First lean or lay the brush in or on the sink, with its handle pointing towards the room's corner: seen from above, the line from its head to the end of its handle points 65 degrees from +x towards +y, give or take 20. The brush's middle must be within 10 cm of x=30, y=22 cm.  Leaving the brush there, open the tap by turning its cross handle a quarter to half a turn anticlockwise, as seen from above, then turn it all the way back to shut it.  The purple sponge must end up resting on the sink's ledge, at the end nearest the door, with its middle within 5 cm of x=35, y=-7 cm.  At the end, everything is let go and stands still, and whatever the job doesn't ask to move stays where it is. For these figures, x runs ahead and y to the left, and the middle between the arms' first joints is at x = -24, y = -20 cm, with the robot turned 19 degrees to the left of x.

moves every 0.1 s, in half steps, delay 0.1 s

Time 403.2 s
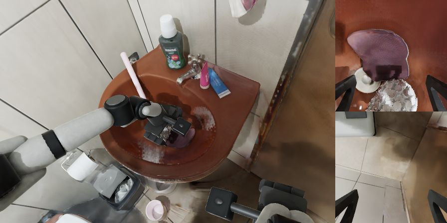C557 R525620257504600501538498592089e553533185 L473660330520597490445503416088e405575273

L517526504
L516520502
L511520500
L508516503
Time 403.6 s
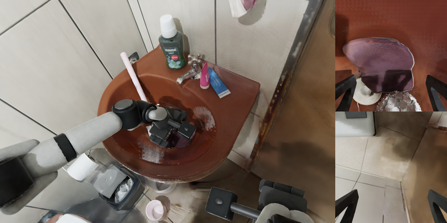C557 R525620257504600501538498592089e553533185 L475665329521597490446503416088e409577272

L508510505
L506510504
L506508504
L504506505
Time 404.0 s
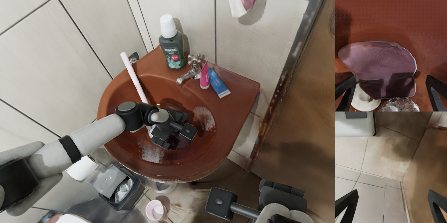C557 R525620257504600501538498592089e553533185 L476667329521597490446503416088e412578272

L504506505
L503504503
L503504503
L503504503
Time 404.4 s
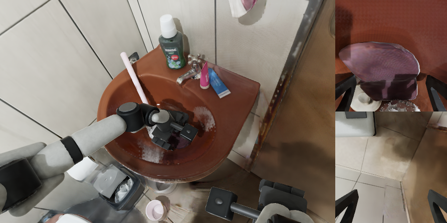C557 R525620257504600501538498592089e553533185 L476668329521597490446503416089e412579272

L503504503
L503506503
L503508501
L503508501
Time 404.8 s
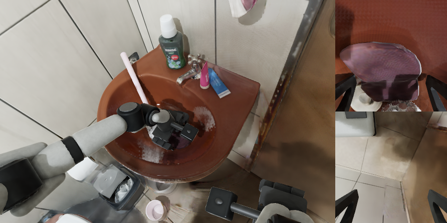C557 R525620257504600501538498592089e553533185 L476669330521597491446504416089e413579272

L503506501
L502506499
L502504499
L502504499
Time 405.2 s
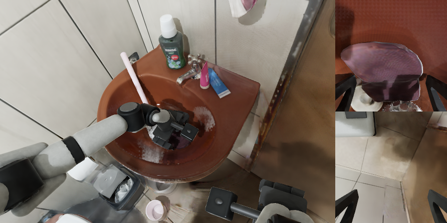C557 R525620257504600501538498592089e553533185 L477669330521597491446504416089e413579272

hold
hold
L500502500500498500495
L499502498500498500495
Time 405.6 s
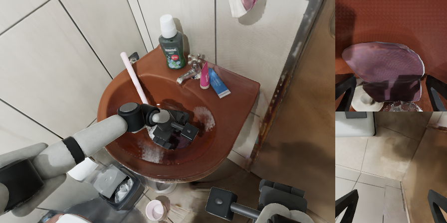C557 R525620257504600501538498592089e553533185 L477669330522597492446505416088e413579272

L500502500500500500495
L500500500500500500495
L500500500501500502495
hold
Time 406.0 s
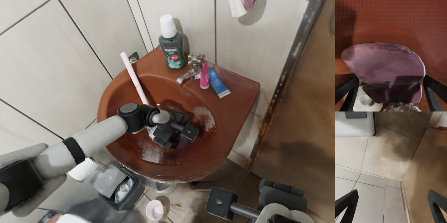C557 R525620257504600501538498592089e553533185 L477669330522597491446505416080e413579272

hold
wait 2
L503492501496490501500
L504488500493478503500
L506488500491474504500
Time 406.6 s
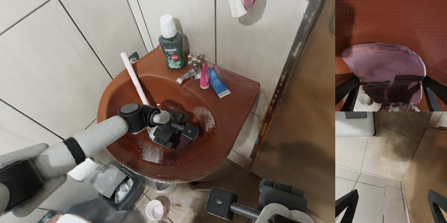C557 R525620257504600501538498592089e553533185 L476669330521597492451503413079e414579272

L510490498489474504500
L513492499489474504500
L514492497488474502500
L512494498486472501500
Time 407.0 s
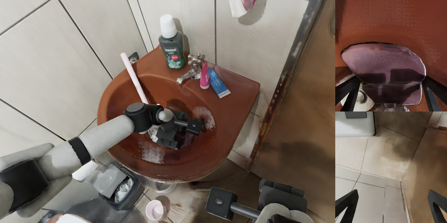C557 R525620257504600501538498592089e553533185 L478669330519598489467496406079e416580272

L510496498486472501500
L506498498492484501500
L506498498496496500500
L502498499
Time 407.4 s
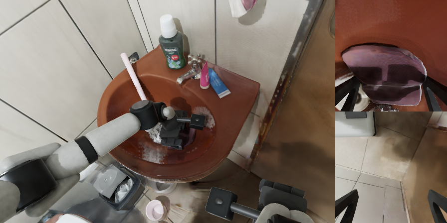C557 R525620257504600501538498592089e553533185 L479669329520597486481490402079e420580272

L502500499
L500500500497500499495
L500500500497498499495
L500498500497500499495
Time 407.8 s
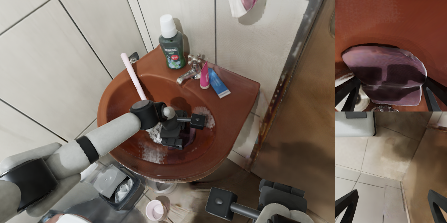C557 R525620257504600501538498592089e553533185 L479669329520597486482489402078e421579272

L500498500500500500495
L500498500500500500495
L498498501499500498495
L498498501500500500508
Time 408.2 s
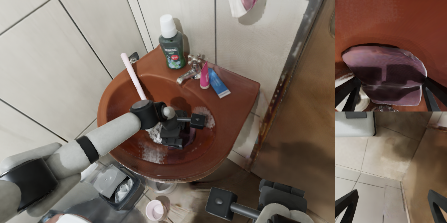C557 R525620257504600501538498592089e553533185 L479669329520597486482489402077e421579272

hold
hold
hold
L502486499
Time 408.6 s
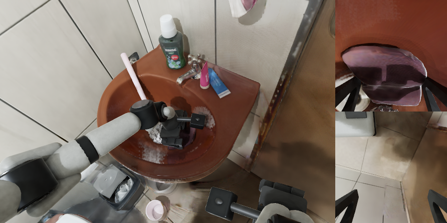C557 R525620257504600501538498592089e553533185 L479669330520597486482489402077e421579272

L503474497
L503454497501504502500
L499442498504510505500
L502422506513520506500
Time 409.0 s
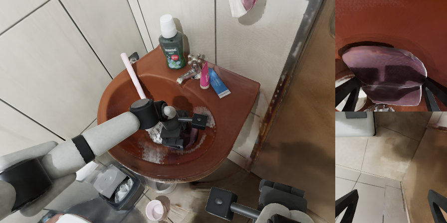C557 R525620257504600501538498592089e553533185 L481664327520597484479488403077e417578272

L504410505518528508500
L505410502519532510500
L505412507520532512500
L513420512520532512500
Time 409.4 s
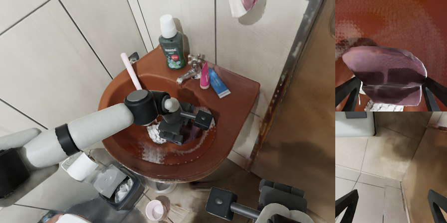C557 R525620257504600501538498592089e553533185 L484648325512599490460496408077e412570275

L522426513519534510500
L537438511518536508500
L543444511519536510500
L549450511519536510500
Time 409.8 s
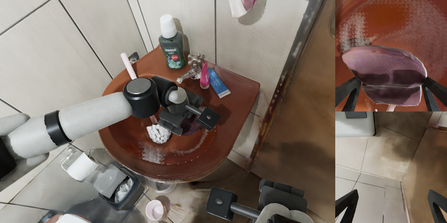C557 R525620257504600501538498592089e553533185 L488635327504600500440502420077e413562277

L552452512519534510500
L552460512519534510500
L556462511516534509500
L566474509516536509500
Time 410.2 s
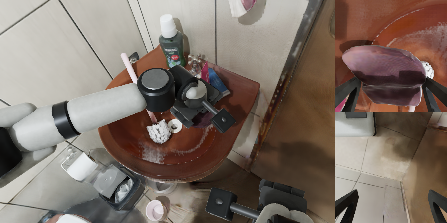C557 R525620257504600501538498592089e553533185 L498627328499599511422506438077e420557278

L572482508519536510500
L550490502512520504500
L549500498510516503500
L543512507508514503500e554492485
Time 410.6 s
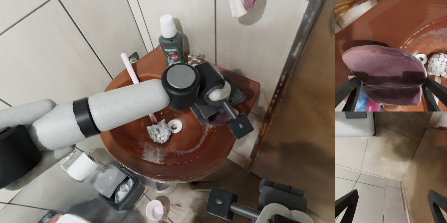C557 R525620257504600501538498592089e553533185 L509625328497598519411506454077e431555277

L551514504508516503500
L551504499509514501500
L538500498508510499500
L520508503503506497500
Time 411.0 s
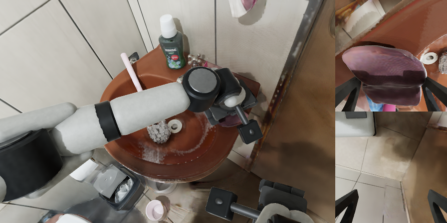C557 R525620257504600501538498592089e553533185 L517628328495597524407504463077e440555274

L508514505
L502518506
L507514502
L507510502
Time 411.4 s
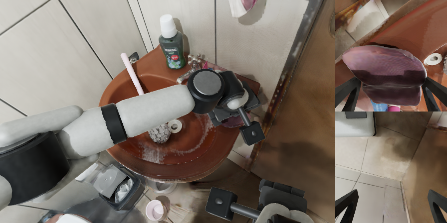C557 R525620257504600501538498592089e553533185 L518630328496597525407505464077e443555273

L506508504
L503510503
L503508503
L505506502
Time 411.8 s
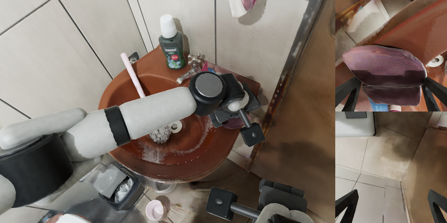C557 R525620257504600501538498592089e553533185 L518632328496597525407505464077e444556272

L503506503
L503504503
L503502503
L504500505
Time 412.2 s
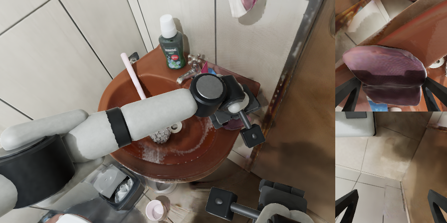C557 R525620257504600501538498592089e553533185 L518633328496597525407505464077e444556272

L504498505
L503498503
hold
L501500502502500499514
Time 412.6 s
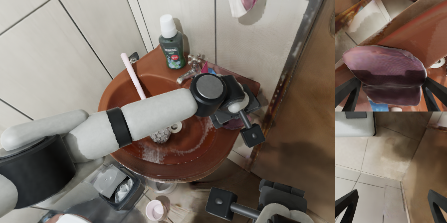C557 R525620257504600501538498592089e553533185 L518633328496597525407506464077e444556272

L499500503503500501513
L501498502503500501509
hold
hold
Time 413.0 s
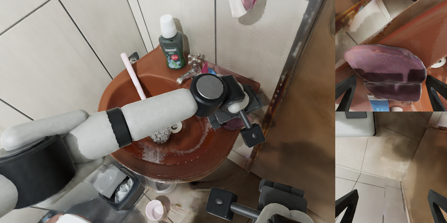C557 R525620257504600501538498592089e553533185 L519633329497597526407506465088e444556272

hold
L500476494
L499452486
L475428473
L441422469
L411430464
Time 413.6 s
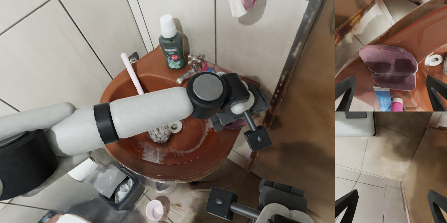C557 R525620257504600501538498592089e553533185 L519623322499597526406508467088e436553275

L403430467499494503500
L406428462
L409426458
L440456478e446444493
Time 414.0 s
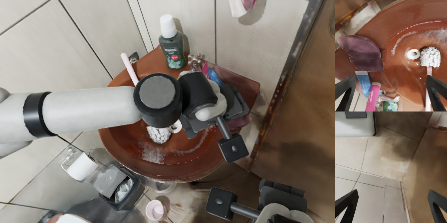C557 R525620257504600501538498592089e553533185 L503609312499597525406508466088e417544278

L472484500e483468496
L491498510
L498498505
L497500503
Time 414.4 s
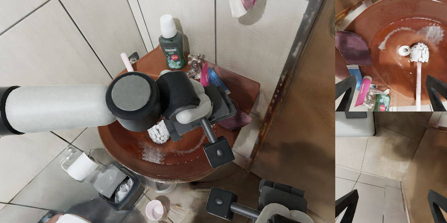C557 R525620257504600501538498592089e553533185 L498605310497597525406506466088e411537278

L497500503
hold
hold
hold
hold
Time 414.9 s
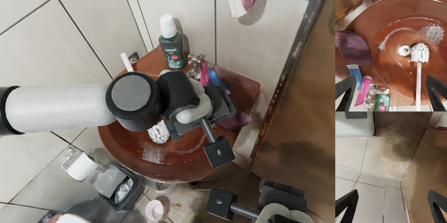C557 R525620257504600501538498592089e553533185 L498605310497597525406506465088e411537278

hold
hold
hold
hold
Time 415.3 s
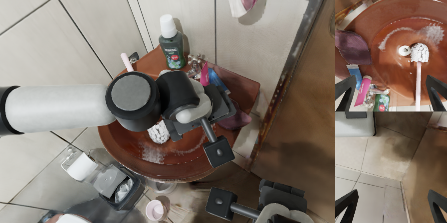C557 R525620257504600501538498592089e553533185 L498605310497597525406506465088e411537278

hold
hold
hold
hold
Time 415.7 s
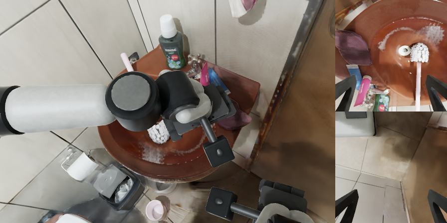C557 R525620257504600501538498592089e553533185 L498605310497597525406506465088e411537278

done
